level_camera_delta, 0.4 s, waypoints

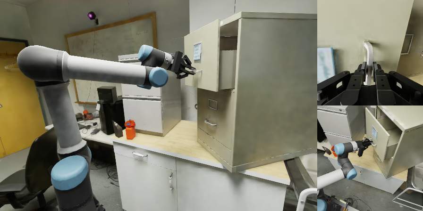R 181 25 855, 86 34 39, -31 94 -15, 12. Camera 563, -1 23 97, 100 6 0

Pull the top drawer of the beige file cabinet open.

R463501490500500500488
